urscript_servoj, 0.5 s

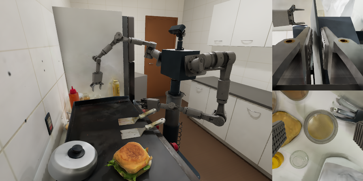R joints 7 66 -54 -51 135 49 86, 605 -454 183, 13 -23 -97, -88 -48 -1, 78. L joints 90 105 -45 -96 -144 -9 -126, 285 -61 159, 60 -79 -12, -8 9 -99, 10. Camera 660 927 657, -32 -88 -34, -94 34 0
servoj([0.1301, 1.1500, -0.9422, -0.8916, 2.3627, 0.8561, 1.4963]) # right
rq_move(7) # right
servoj([1.5630, 1.8324, -0.7793, -1.6757, -2.5193, -0.1620, -2.2012]) # left
rq_move(222) # left

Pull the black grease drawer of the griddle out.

rq_move(1) # right
servoj([1.6654, 1.8575, -0.7680, -1.7009, -2.4638, -0.1251, -2.1692]) # left
rq_move(237) # left
